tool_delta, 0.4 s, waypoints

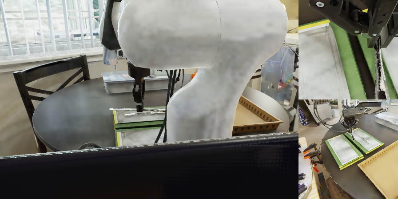R -33 355 894, 1 100 -2, 11 2 99, 12. Camera 433, 0 34 94, 100 0 0

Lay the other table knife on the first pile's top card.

R434430497498501479488
